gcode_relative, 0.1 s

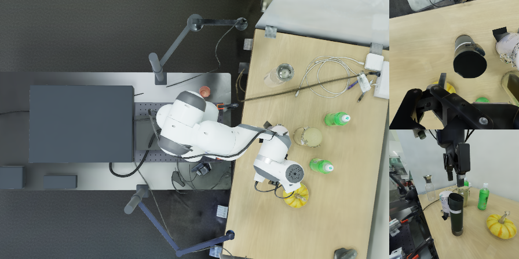R 338 -161 278, 1 -2 -100, 34 94 -2, 88. Camera -67 -12 2013, 3 1 -100, 100 0 3

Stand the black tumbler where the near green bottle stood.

G91 G1 X-0.7 Y-0.4 Z-6.4 A0.0 B0.0 C0.0 S88.0
